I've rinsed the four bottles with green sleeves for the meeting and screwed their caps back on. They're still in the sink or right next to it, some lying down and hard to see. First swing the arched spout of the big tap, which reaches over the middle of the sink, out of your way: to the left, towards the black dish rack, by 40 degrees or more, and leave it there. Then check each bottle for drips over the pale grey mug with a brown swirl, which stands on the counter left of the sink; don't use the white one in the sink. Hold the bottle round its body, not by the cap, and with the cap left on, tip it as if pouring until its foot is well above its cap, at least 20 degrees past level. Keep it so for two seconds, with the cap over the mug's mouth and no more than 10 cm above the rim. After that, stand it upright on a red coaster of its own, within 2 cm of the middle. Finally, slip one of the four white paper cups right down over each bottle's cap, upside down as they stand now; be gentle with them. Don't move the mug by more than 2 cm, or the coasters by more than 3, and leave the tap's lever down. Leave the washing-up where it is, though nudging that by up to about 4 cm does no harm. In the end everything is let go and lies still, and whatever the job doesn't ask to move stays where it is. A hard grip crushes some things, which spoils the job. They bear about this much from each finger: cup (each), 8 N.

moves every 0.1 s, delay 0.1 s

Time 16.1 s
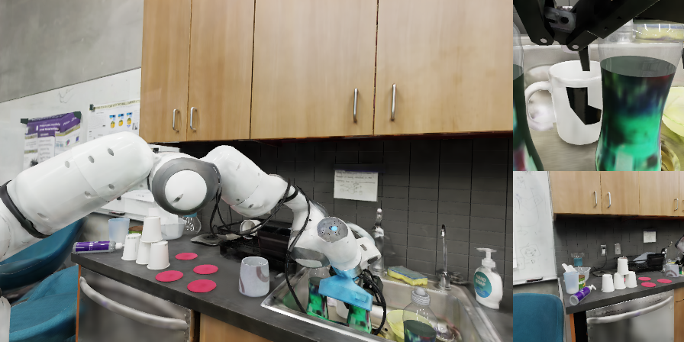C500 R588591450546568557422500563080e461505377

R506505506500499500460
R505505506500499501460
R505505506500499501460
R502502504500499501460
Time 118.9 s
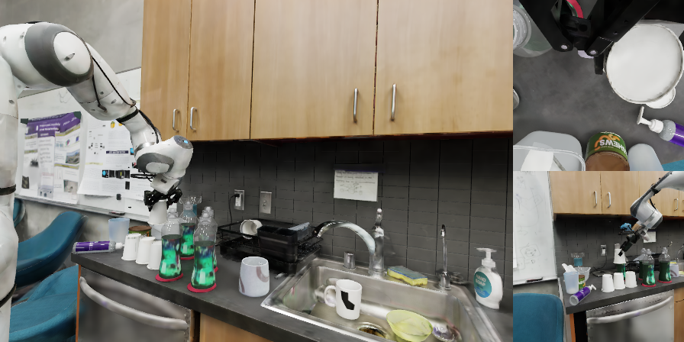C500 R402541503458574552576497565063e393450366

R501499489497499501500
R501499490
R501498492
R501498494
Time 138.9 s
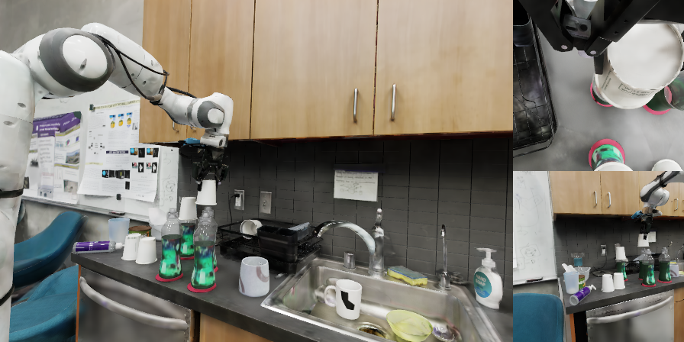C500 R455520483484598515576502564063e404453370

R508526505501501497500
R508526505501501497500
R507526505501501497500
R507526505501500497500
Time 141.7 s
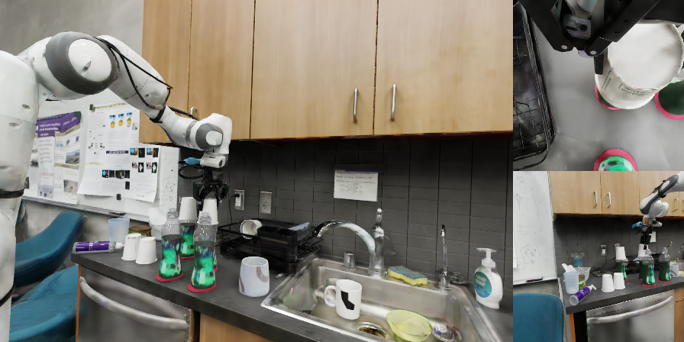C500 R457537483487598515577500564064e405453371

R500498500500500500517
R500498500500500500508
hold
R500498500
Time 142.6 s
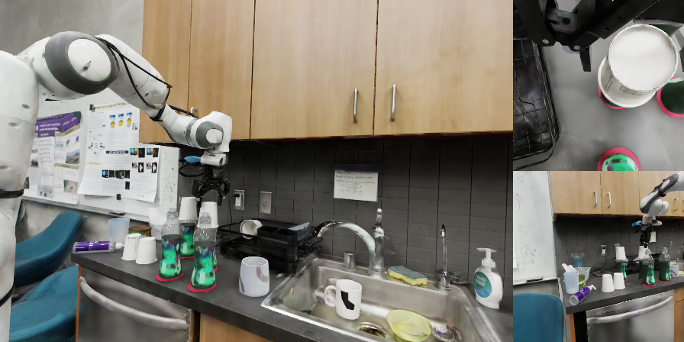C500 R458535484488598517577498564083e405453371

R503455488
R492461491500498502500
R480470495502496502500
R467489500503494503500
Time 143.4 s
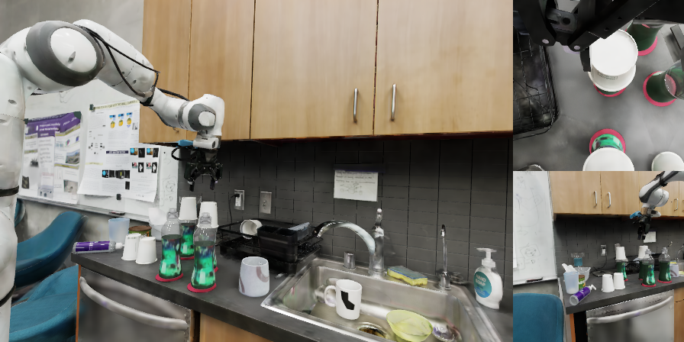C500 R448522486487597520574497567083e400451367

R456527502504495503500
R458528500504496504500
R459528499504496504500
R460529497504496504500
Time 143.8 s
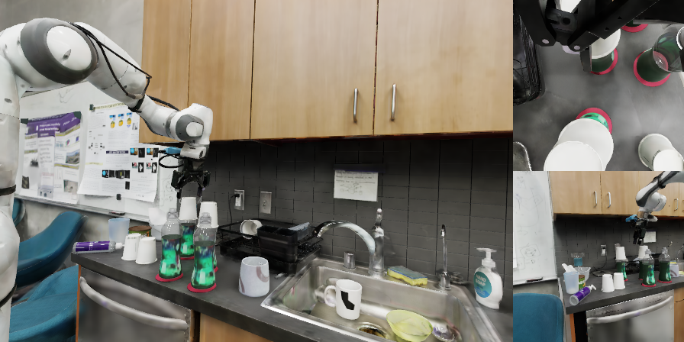C500 R436529488483596521572497570083e397451366

R461530496504496504500
R462531496503496504500
R462531496503496504500
R463531498503497504500
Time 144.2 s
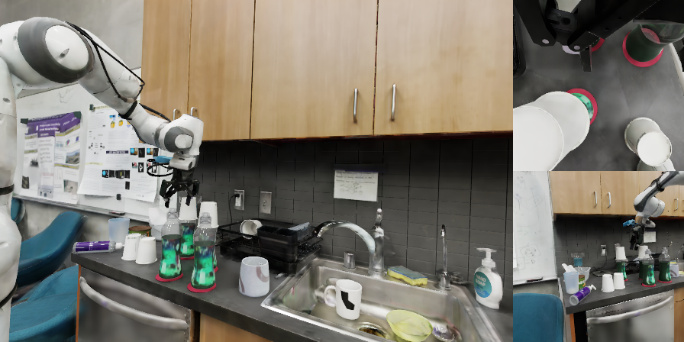C500 R425538489480595523570498571083e395450365

R463531499504497504500
R463531501504496504500
R463532503504496504500
R466531506504496504500
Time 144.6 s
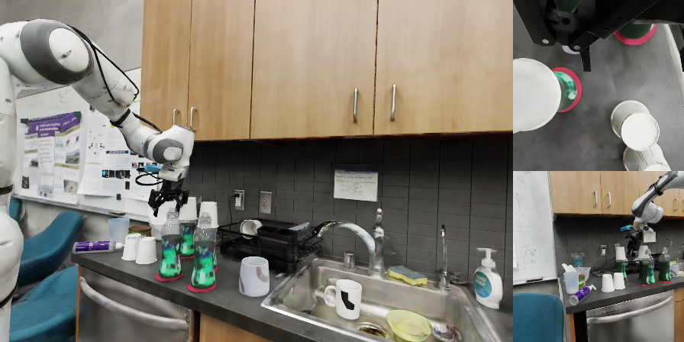C500 R414547490476594524568499573083e394450366

R471528508503496504500
R476525508503497504500
R485518506502497503500
R488515506502498503500
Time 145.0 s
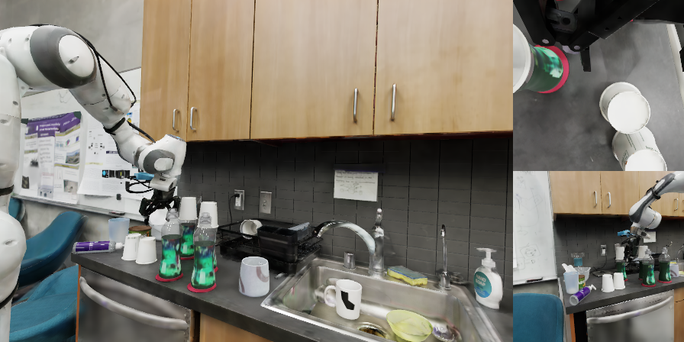C500 R406554491473593525567499574083e394451368

R489513506502498503500
R488512507502498503500
R488512507502497503500
R489511506502497503500
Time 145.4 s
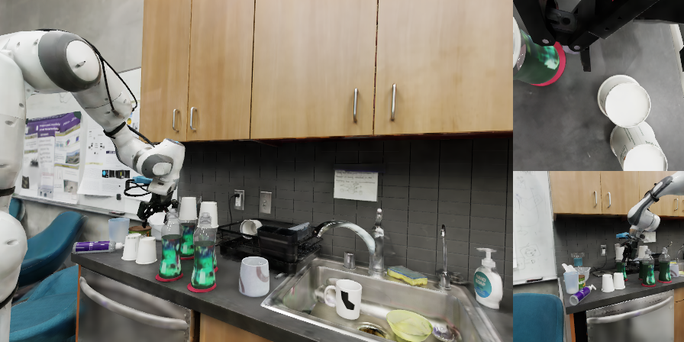C500 R403557493472593525566500575083e395451370

R490510506502498503500
R490510507502498503500
R491509507502498502500
R492507506502498502500
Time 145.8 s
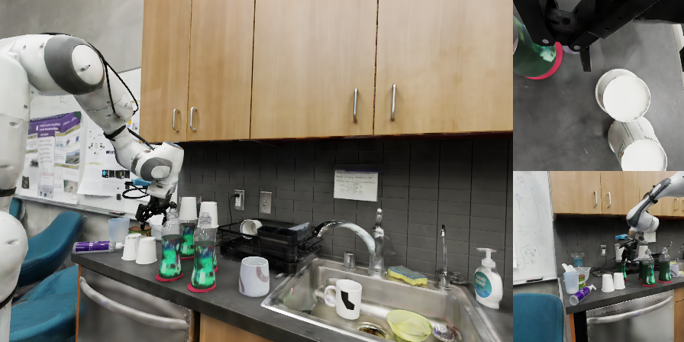C500 R401560494471592525566500576083e395452371

R494505505502498502500
R495503504502498502500
R496502503502498502500
R496502503502499502500
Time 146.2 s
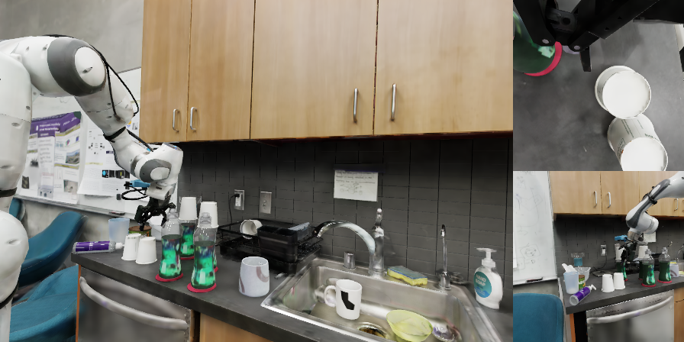C500 R400561494471592525565500576083e396452372

R496502503
R497502502
R499502501
hold
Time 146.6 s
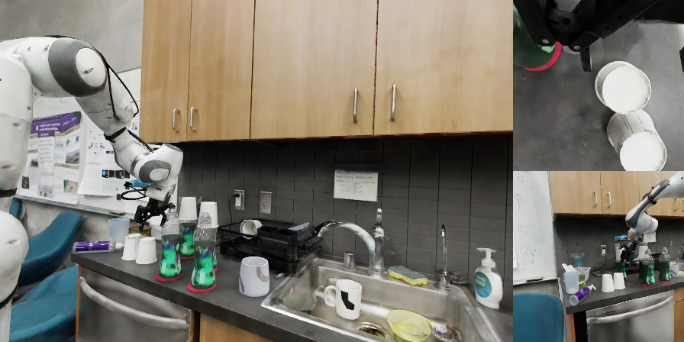C500 R399561495469591526565499576083e396452372

hold
hold
hold
hold
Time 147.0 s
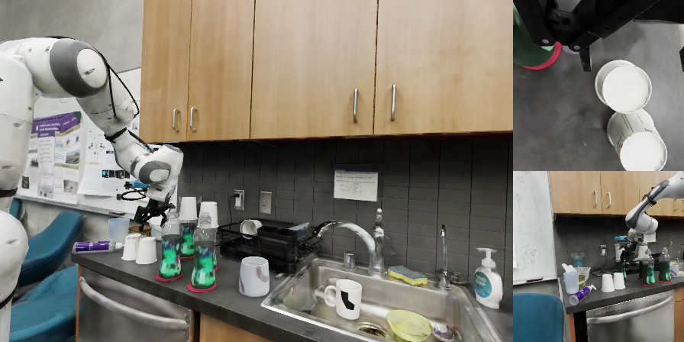C500 R399561495469591527564499577083e396453373

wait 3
R499503500
R498506501
R494516504
R491525506
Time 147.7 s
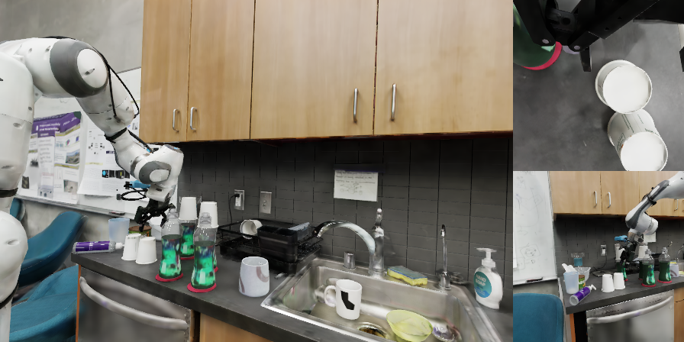C500 R399562495469591527564499576083e396453373

R488533509
R487538511
R487537511
R488533511
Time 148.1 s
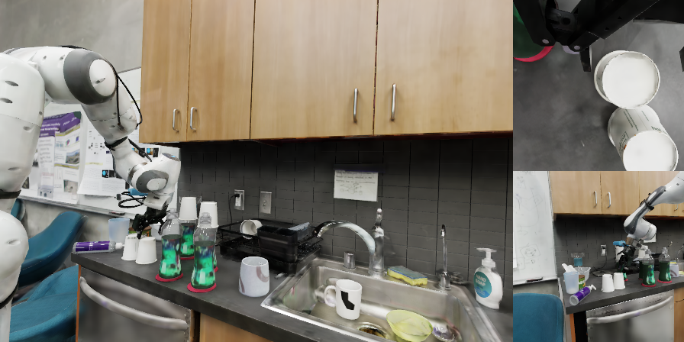C500 R396570497469591527565499576083e398455378

R490527510
R492521509
R494515509
R495511508
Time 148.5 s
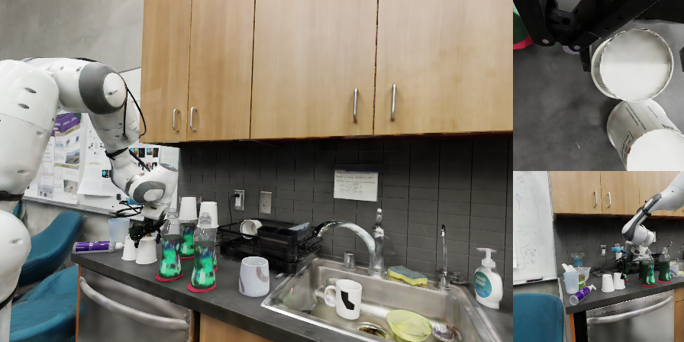C500 R394578499469591527565500576083e400457383

R496507508499499499480
R497504507499499499480
R498502506500499499483
R499502505500499499492
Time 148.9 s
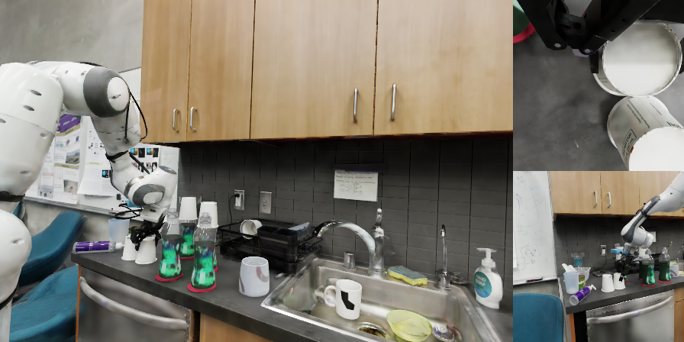C500 R393580500468591527565500576066e401458385

R499502504
R499502504
R500500503
R502497501
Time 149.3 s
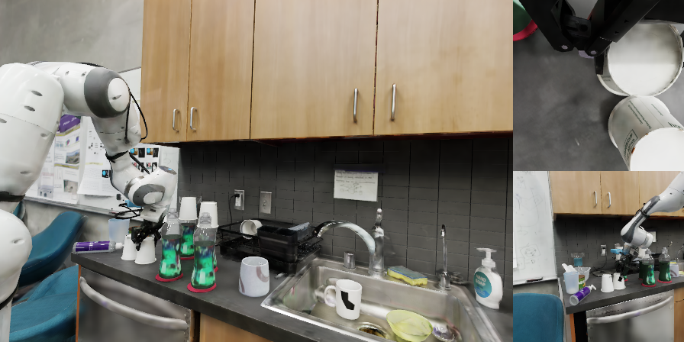C500 R393580500468591527564500577062e401459385

R505489499
R507481496
R509469493
R510459487
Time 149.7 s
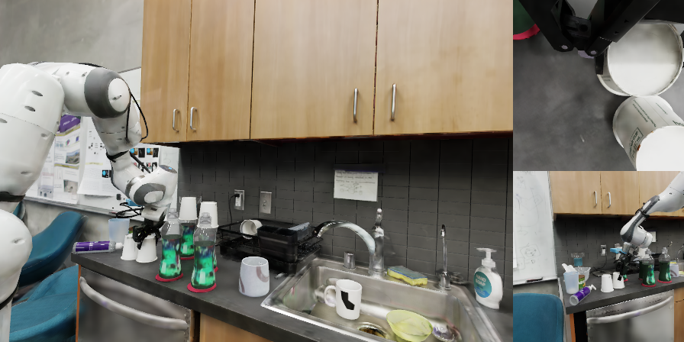C500 R393579502469591528564498577062e401458384

R511451483
R512446481
R509459482497501500500
R505474484497501501500
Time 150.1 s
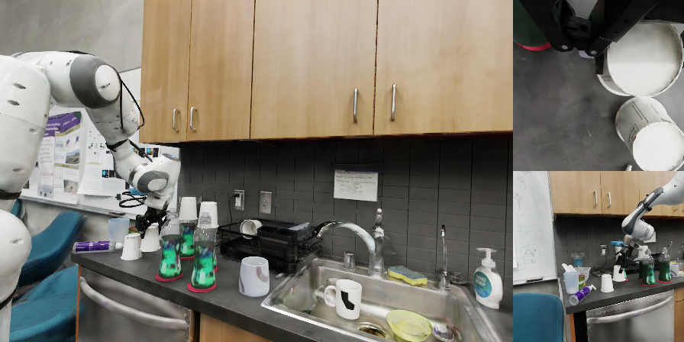C500 R396567501469591528563497577062e398455379

R501488486496501501500
R500496487496501501500
R501499488496501501500
R501498489497501501500
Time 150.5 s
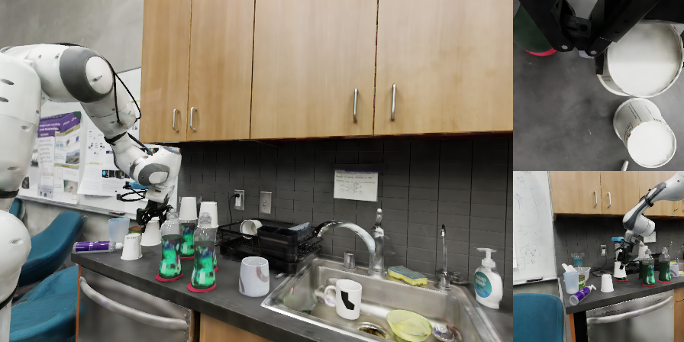C500 R397563500469591528563498577062e397454376

R502498490
R502497492
R501497494
R500498496
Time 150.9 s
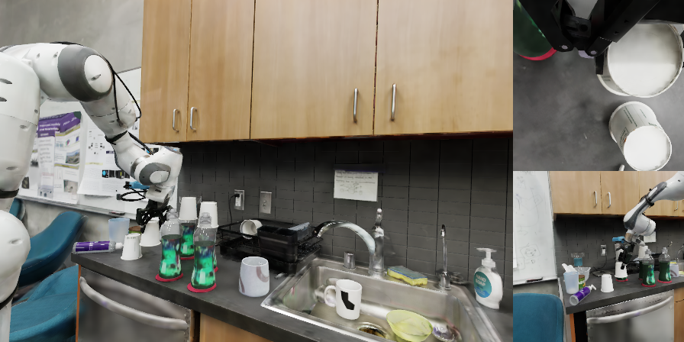C500 R397562498468591526564500577062e397454375

R499499498
hold
hold
hold
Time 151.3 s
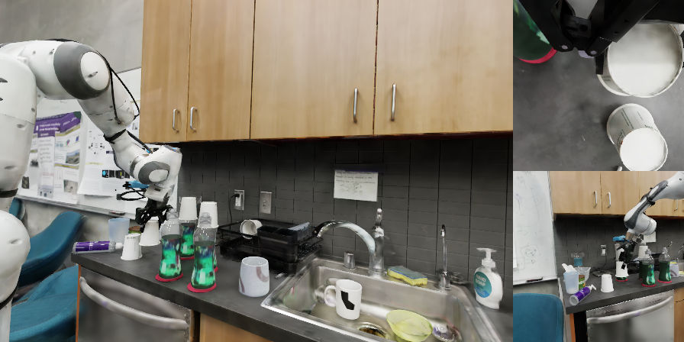C500 R397562497469591526564500577062e396453374

R499501502
R499501502
R499501502
R499501502
R499501502
R499501502
R501497501
R502493499
R507483495
R511472491
R516462486500499500500
R519455483
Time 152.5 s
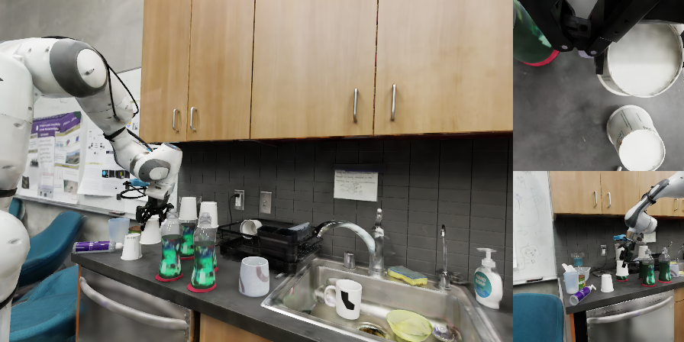C500 R399559496469592526564500577062e395452372

R520452481
R520452481501497500500
R518452481501497500500
R517453482501497501500
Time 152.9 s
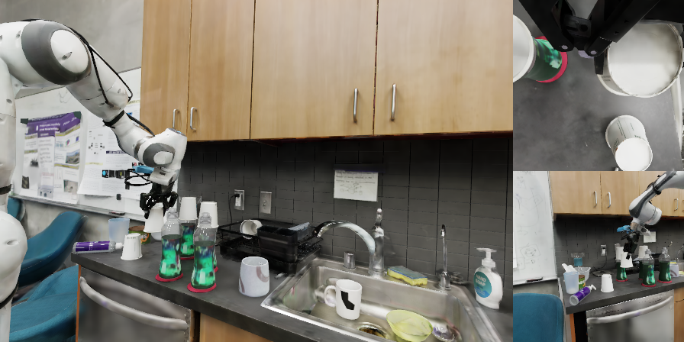C500 R404546491470592526564500577062e392450364

R516453483501497501500
R516453484502497501500
R517454484502496500500
R518454483502496500500
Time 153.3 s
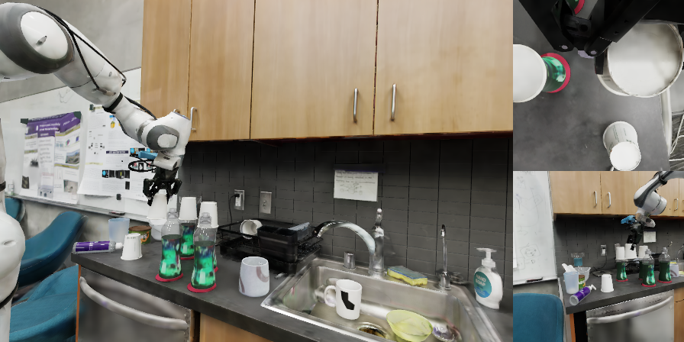C500 R409533486469592526564499577062e389449358

R520457480502497500500
R523460478502497501500
R527465474501497501500
R530469472501496501500
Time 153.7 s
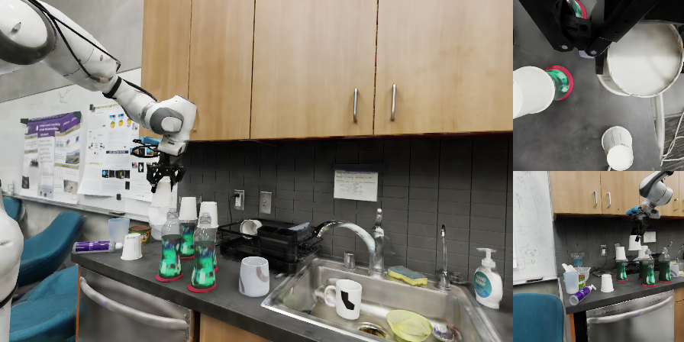C500 R414521480469591527563498578062e386448352

R531475473501496501500
R532480475500496501500
R528490477500496500500
R525497480500496500500
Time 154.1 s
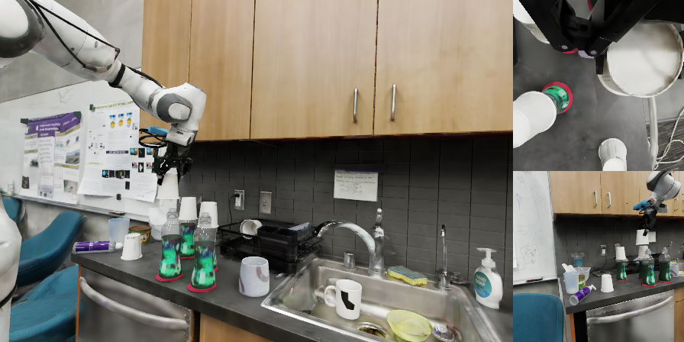C500 R423514471468591527562499578062e385448349

R517506486500496500500
R511512490500497500500
R506516494500497500500
R504519496
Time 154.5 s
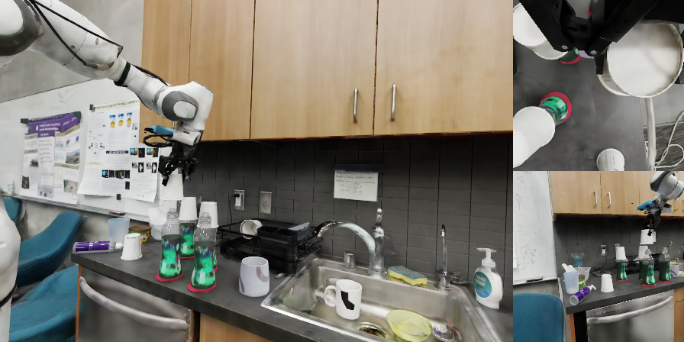C500 R428515467467591526561500579062e386448348

R505519499
R506520501
R506520503
R506521504
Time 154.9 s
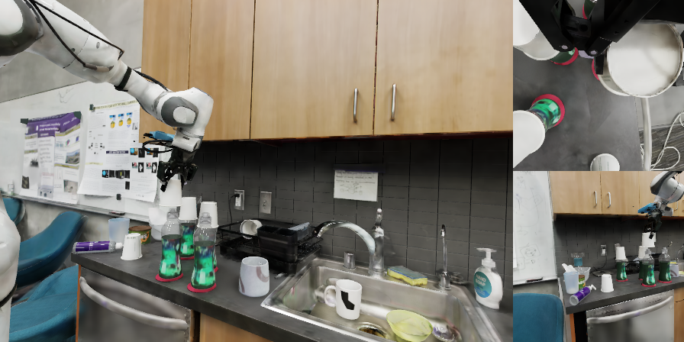C500 R427520465466591524560502580062e386448348

R505521505
R504521506503499499500
R504521507503499500500
R503520507503499500500
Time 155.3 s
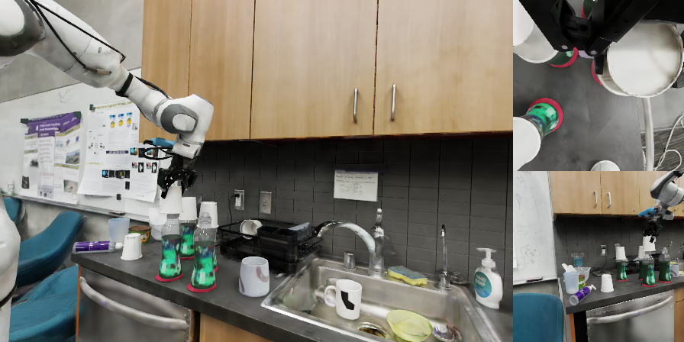C500 R428525465467591523561502580062e386448349

R502520508503498500500
R501519508503498500500
R500514509504499500500
R500512509504499500500
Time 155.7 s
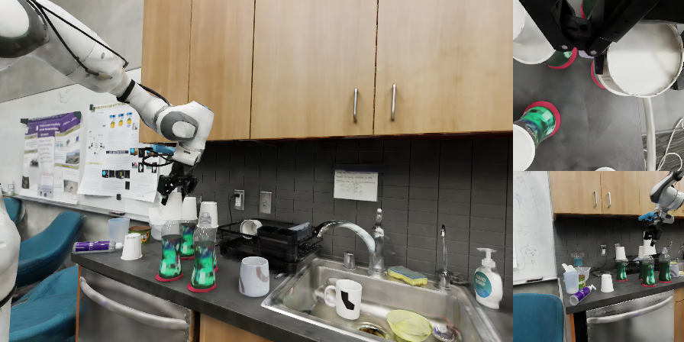C500 R429531464467592523560502580062e387448350

R500511508504499500500
R500511507504499500500
R500510507504499500500
R500510507503499501500
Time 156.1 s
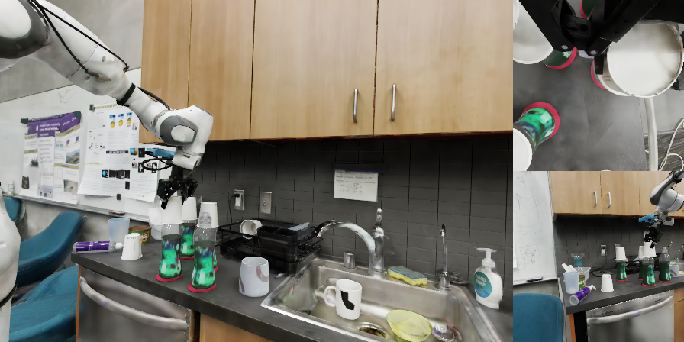C500 R429534464467592523560502580062e387448350

R500510507503499501500
R500509508504499500500
R500507508504499500500
R500505508504499500500
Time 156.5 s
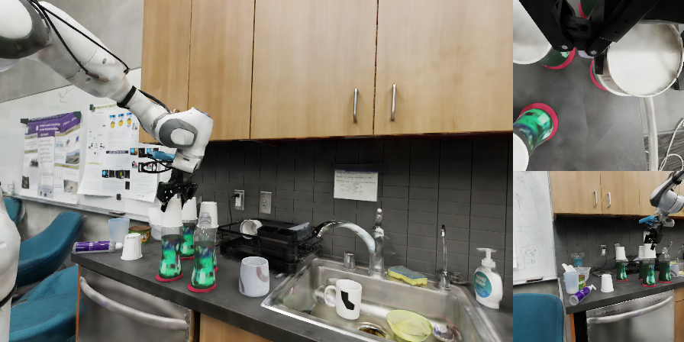C500 R429536464467592523560502580062e387448350

R500503508503499500500
R500502508503499500500
R500502508503499500500
R500502507503499501500
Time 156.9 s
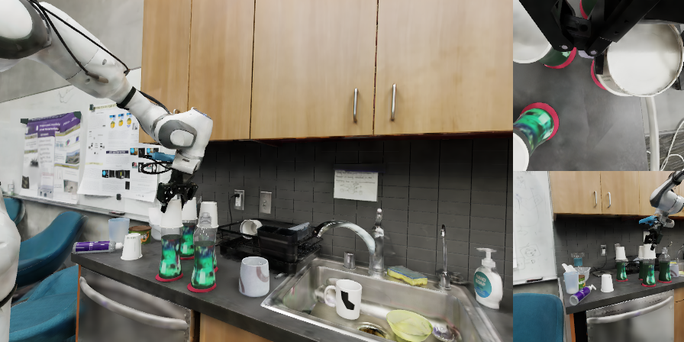C500 R428536464467592524560501580062e387448350

R500502505
R501501502
hold
hold
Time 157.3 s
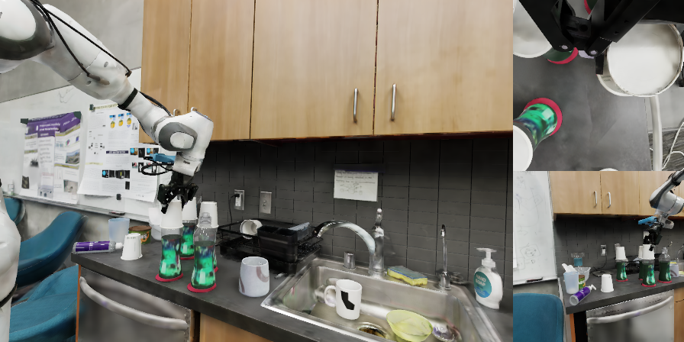C500 R428537466466591525560500580062e388448351

hold
hold
hold
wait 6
R499499500500500500521
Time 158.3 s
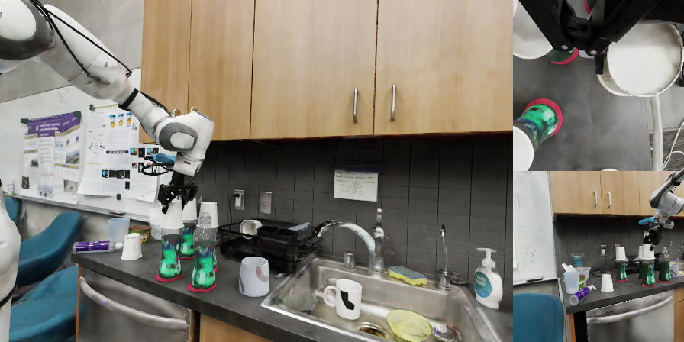C500 R429537466466591525560500580062e388448351

R499498500500500500521
R499498500500500500517
R499498500500500500509
hold
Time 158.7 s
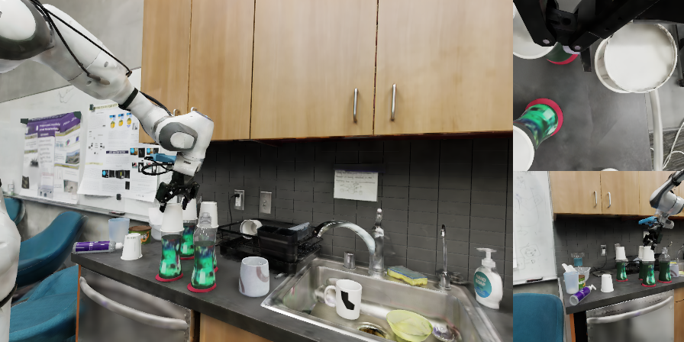C500 R429537466467591526560499580083e388448351

hold
R501496499
R502493498
R506483494
R509473491
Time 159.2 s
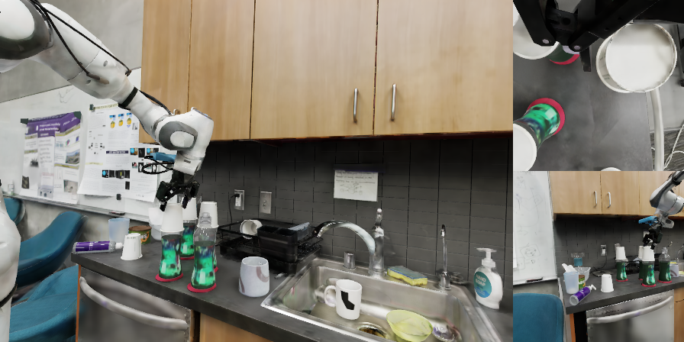C500 R429536466467591526560499580083e387448350

R513464487
R516459485
R504468492497497500500
R492479501497496501500
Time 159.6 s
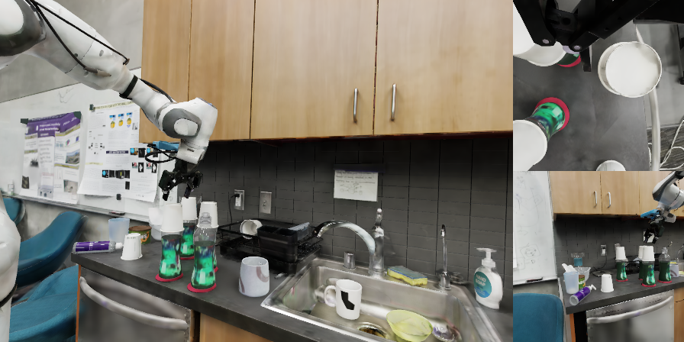C500 R431525465466590528560498580083e387448348

R479498512496495501500
R472512519496495502500
R468522524496496502500
R468526528497497503500
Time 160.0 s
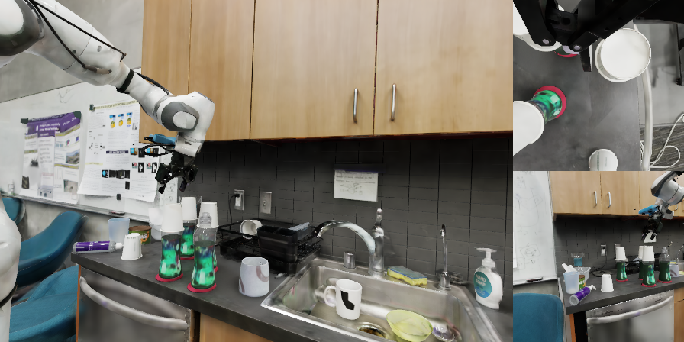C500 R425522467463590525555499584083e386448349

R471528532498499502500
R472529532498499502500
R473530532
R473531532499500501500
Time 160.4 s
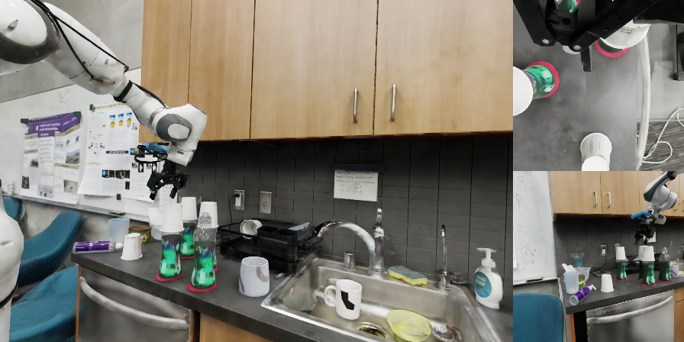C500 R415529474460589522551501586083e388448353

R474531532500500501500
R474532532500500501500
R475533532500500501500
R475533531500500502500
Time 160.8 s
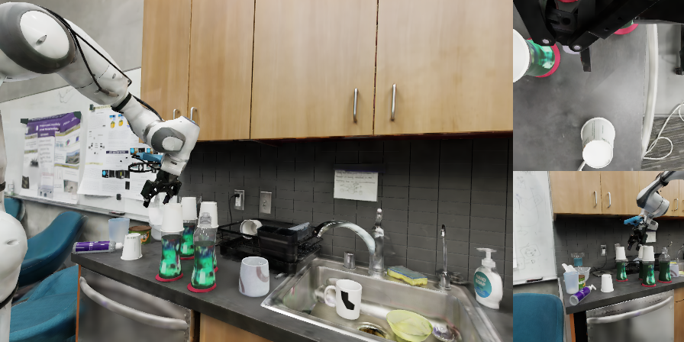C500 R406537482459589522548501588083e391449359

R474533532
R474532532500500502500
R473532533
R472532533500500501500
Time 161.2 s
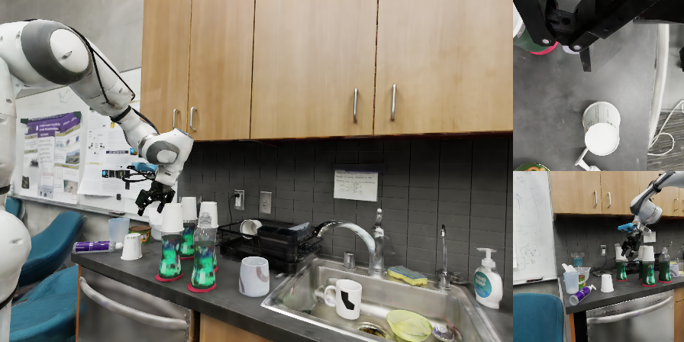C500 R398546489457588522546501589083e393450366

R473530532501500502500
R476527529
R481524525
R488516519500501501500
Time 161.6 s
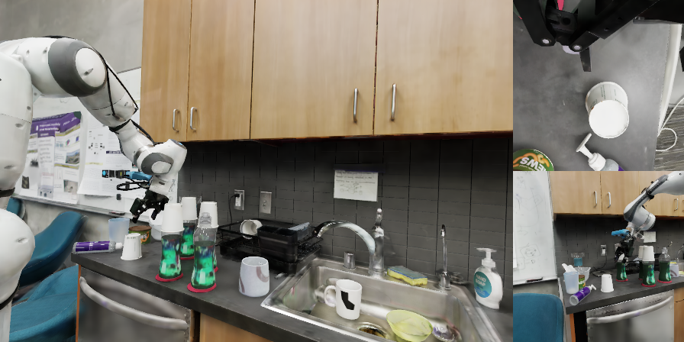C500 R390554496456587522545500590083e396453373

R491514517
R492512516500501501500
R492512515
R491512514
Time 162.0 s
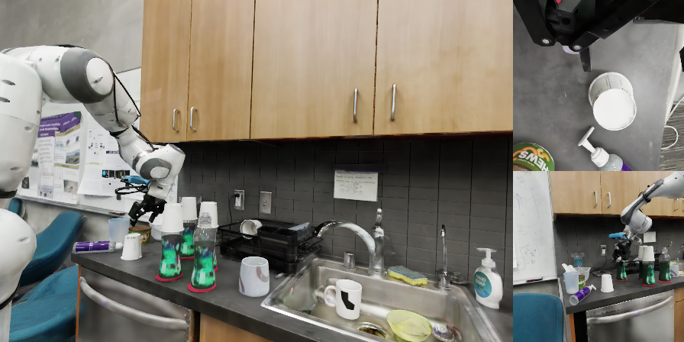C500 R387557499455587522544500590083e397454377

R492511513501501501500
R492511512
R493510512
R493510511
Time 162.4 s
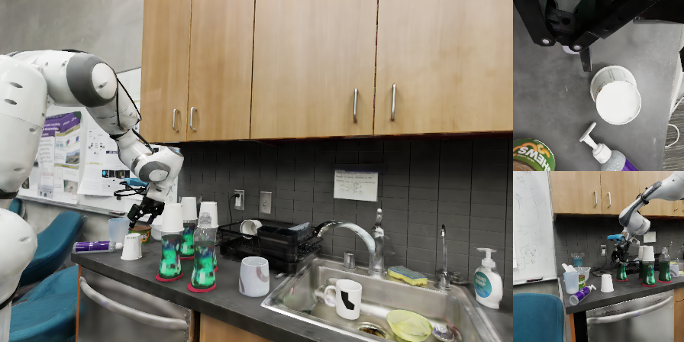C500 R385559501455586522543500590083e397455379

R495508510
R496507509
R497505508
R498505507
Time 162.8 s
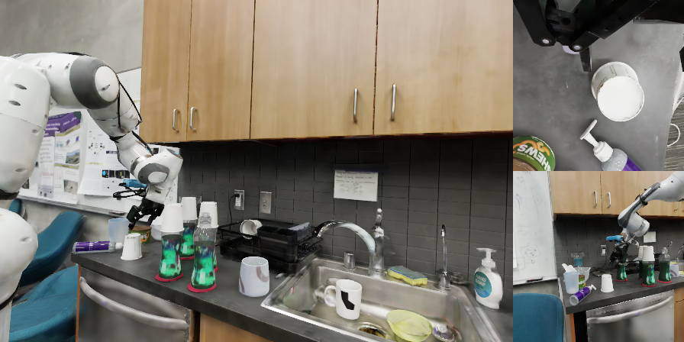C500 R384561502455586522543500590083e398456380

R498504506
R498504506
R498504505
R499503504
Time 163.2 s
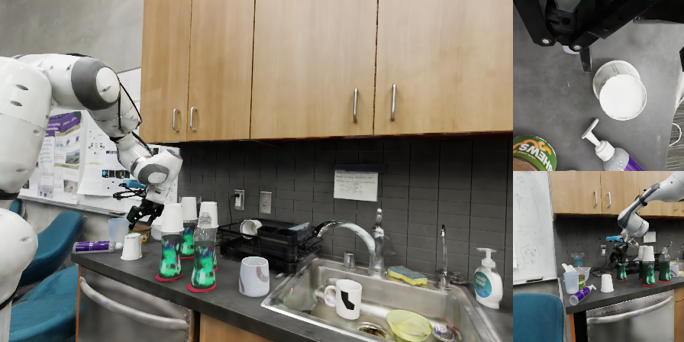C500 R384561503455586523544499590083e398456381

R500502502
hold
hold
hold
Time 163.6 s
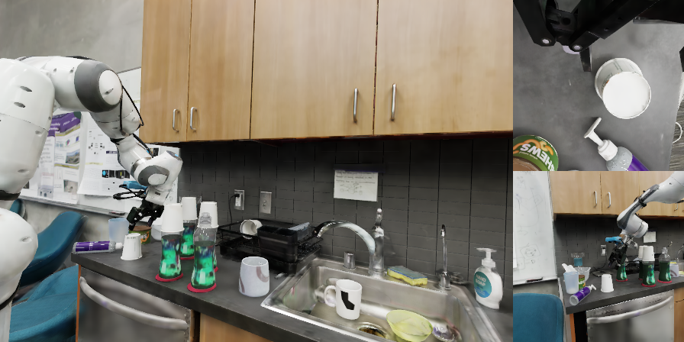C500 R383562504454586523544500590083e398457382

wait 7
R499502500
R497505501
R491513504
R486522507
R481531509
R479538510
